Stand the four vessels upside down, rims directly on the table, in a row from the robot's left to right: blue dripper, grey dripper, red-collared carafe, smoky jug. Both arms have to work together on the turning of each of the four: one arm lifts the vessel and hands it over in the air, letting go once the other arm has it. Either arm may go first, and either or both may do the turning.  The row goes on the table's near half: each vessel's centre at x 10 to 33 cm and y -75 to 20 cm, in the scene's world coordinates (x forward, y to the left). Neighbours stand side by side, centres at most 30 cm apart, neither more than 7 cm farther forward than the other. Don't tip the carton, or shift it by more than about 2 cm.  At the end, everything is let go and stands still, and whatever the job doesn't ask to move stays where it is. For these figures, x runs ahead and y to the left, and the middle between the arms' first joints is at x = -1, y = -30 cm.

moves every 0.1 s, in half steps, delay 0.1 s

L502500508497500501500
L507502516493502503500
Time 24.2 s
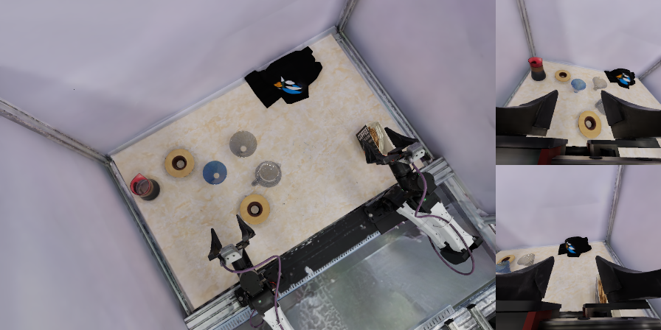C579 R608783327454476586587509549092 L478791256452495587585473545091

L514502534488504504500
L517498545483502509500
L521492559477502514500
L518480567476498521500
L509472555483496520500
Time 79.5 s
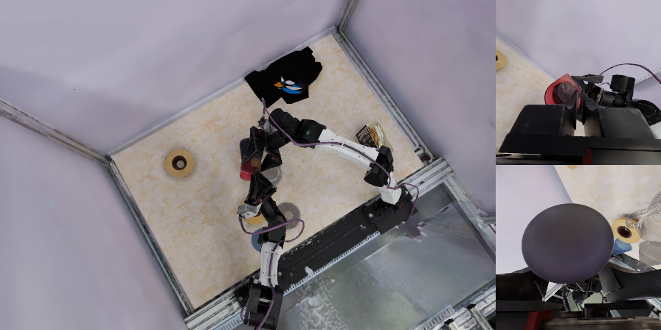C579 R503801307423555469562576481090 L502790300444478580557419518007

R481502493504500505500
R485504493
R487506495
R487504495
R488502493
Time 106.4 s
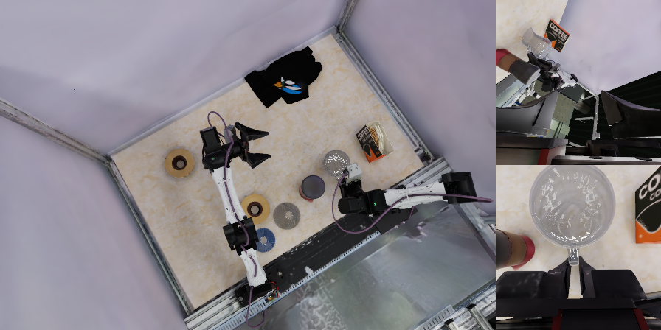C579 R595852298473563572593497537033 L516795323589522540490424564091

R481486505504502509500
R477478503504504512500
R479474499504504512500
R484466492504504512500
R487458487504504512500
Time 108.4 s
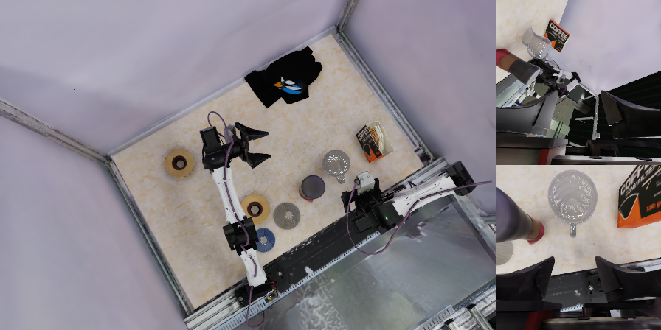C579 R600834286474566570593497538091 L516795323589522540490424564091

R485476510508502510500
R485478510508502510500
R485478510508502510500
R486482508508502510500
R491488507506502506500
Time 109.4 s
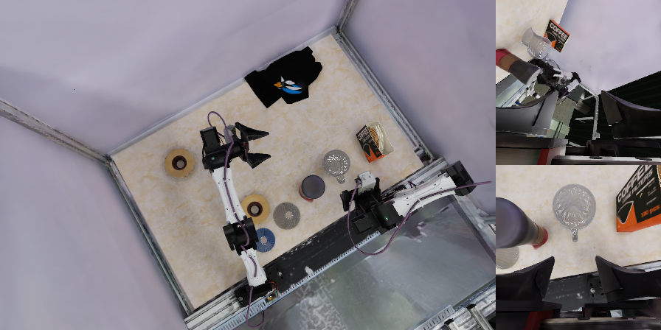C579 R598831288472562573593499537091 L516795323589522540490424564091

hold
hold
hold
hold
hold
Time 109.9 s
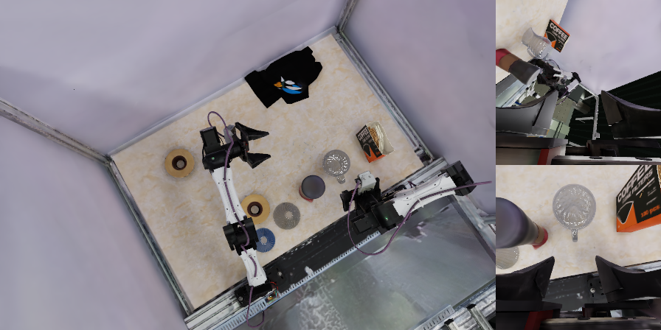C579 R598831288472562573593499537091 L516795323589522540490424564091

hold
hold
hold
hold
hold
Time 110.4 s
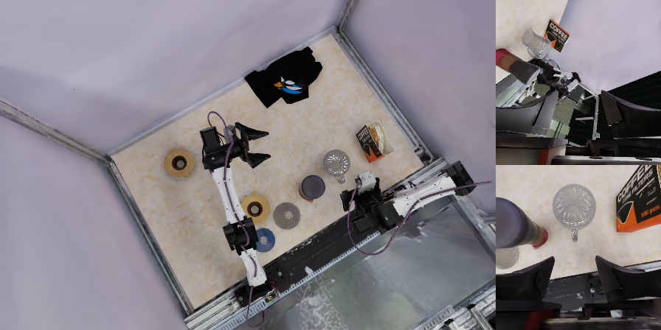C579 R598831288472562573593499537091 L516795323589522540490424564091

done
